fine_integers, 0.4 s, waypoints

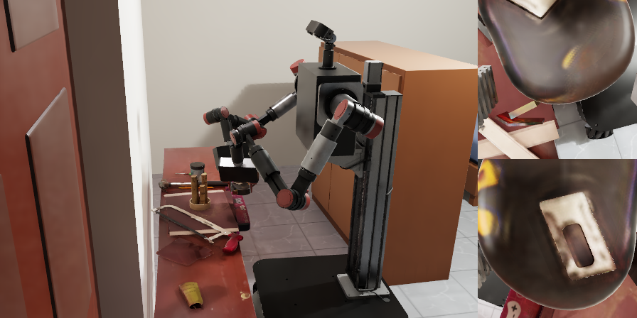R 338 26 141, -16 43 -89, 93 36 0, 66. L 335 90 151, -12 -50 -86, -97 24 0, 69. Camera 514 1775 889, -9 -93 -34, -99 10 0
33826,2571,14109,-15400,-22436,-3795,6642,33486,9013,15130,16589,-21065,4541,6947

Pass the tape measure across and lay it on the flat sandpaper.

33815,2564,14105,-15404,-22437,-3789,5630,33379,8351,14133,16595,-21072,4528,7000
